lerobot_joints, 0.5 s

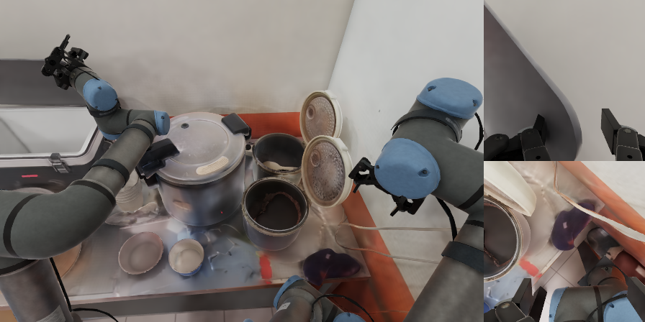R joints 46 -125 92 -62 -89 2, 241 -352 489, 7 -6 -100, -73 -69 -1, 88. L joints 82 -68 77 -188 -40 -40, 760 535 607, 75 66 -2, 53 -58 61, 52. Camera -81 -9 999, 68 -5 -73, -5 -100 1
{"right_j1.pos": 46.0, "right_j2.pos": -124.9, "right_j3.pos": 91.9, "right_j4.pos": -62.1, "right_j5.pos": -89.4, "right_j6.pos": 1.8, "right_grip.pos": 100, "left_j1.pos": 81.9, "left_j2.pos": -68.2, "left_j3.pos": 77.4, "left_j4.pos": -187.8, "left_j5.pos": -40.0, "left_j6.pos": -39.5, "left_grip.pos": 60}

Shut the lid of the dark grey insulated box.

{"right_j1.pos": 46.0, "right_j2.pos": -124.9, "right_j3.pos": 91.9, "right_j4.pos": -62.1, "right_j5.pos": -89.4, "right_j6.pos": 1.8, "right_grip.pos": 100, "left_j1.pos": 81.5, "left_j2.pos": -72.2, "left_j3.pos": 83.3, "left_j4.pos": -187.7, "left_j5.pos": -39.5, "left_j6.pos": -48.4, "left_grip.pos": 60}
